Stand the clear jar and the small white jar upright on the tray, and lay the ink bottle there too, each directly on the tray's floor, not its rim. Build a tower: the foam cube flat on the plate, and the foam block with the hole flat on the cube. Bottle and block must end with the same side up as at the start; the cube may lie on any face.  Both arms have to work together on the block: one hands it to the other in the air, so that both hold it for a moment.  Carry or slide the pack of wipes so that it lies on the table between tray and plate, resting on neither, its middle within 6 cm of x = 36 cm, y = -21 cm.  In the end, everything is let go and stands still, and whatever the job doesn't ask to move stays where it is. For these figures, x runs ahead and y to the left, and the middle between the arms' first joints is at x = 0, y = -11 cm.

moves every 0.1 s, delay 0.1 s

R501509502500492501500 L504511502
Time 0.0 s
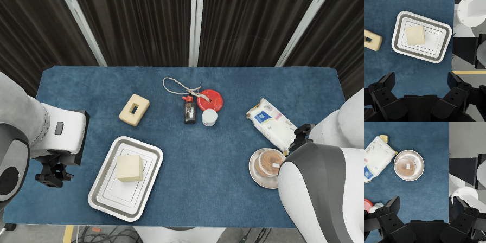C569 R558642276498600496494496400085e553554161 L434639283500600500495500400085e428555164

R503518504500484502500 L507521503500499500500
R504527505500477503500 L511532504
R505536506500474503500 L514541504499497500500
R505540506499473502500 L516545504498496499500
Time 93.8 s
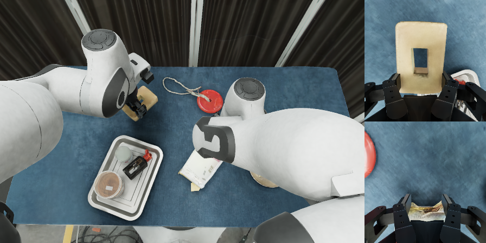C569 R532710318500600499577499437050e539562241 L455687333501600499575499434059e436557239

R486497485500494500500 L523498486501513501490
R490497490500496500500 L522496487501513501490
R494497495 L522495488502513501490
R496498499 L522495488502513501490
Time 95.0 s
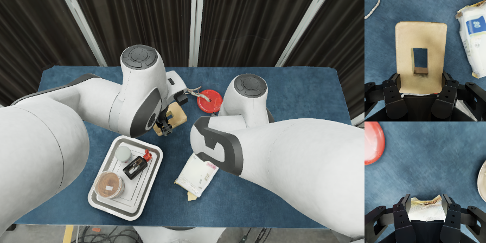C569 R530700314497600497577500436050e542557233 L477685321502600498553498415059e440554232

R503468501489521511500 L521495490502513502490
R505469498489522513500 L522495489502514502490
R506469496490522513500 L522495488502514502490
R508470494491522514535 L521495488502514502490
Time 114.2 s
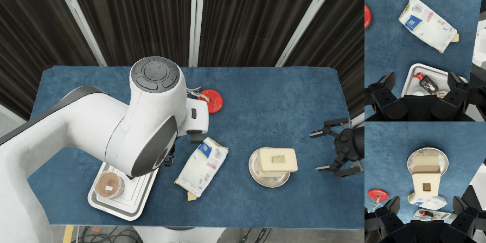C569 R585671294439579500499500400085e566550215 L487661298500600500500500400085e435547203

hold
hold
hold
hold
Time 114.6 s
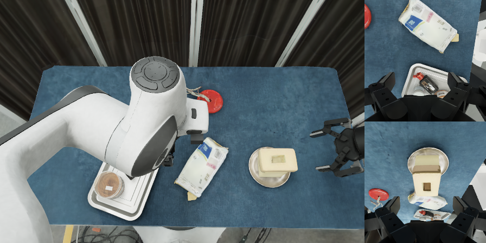C569 R585671294439580500499500400085e566550215 L487661298500600500500500400085e435547203

done
